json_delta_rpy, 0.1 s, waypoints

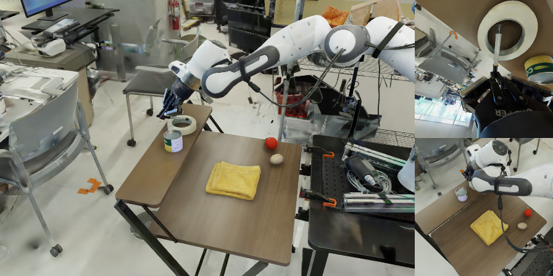R 905 -18 199, 57 19 -80, -60 76 -25, 12. Camera 393 1059 882, 25 -80 -55, -95 -30 0

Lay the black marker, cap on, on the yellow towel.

{"arm": {"position": {"x": -23.6, "y": 11.3, "z": 88.2}, "rotation": {"roll": 0.5, "pitch": 1.4, "yaw": 0.6}, "grip": 0.01}}
